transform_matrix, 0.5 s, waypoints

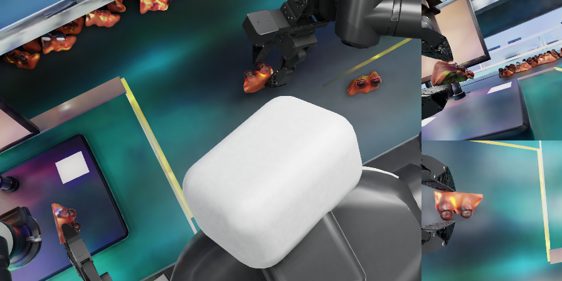R 326 -176 88, -10 42 -90, 99 -3 -12, 46. L 213 330 102, 99 10 -13, -16 35 -92, 38. Camera 95 66 1165, 14 -7 -99, -46 -89 0
right matrix: 0.082 0.992 -0.099 0.326 0.907 -0.033 0.419 -0.176 0.412 -0.124 -0.903 0.088; gripper: 0.046
left matrix: 0.044 -0.157 0.987 0.213 -0.932 0.349 0.097 0.330 -0.359 -0.924 -0.131 0.102; gripper: 0.038

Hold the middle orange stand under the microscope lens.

right matrix: -0.437 0.877 -0.200 0.313 0.806 0.481 0.345 -0.164 0.399 -0.011 -0.917 0.121; gripper: 0.000
left matrix: 0.173 -0.092 0.981 0.240 -0.774 -0.629 0.077 0.243 0.609 -0.772 -0.180 0.092; gripper: 0.000
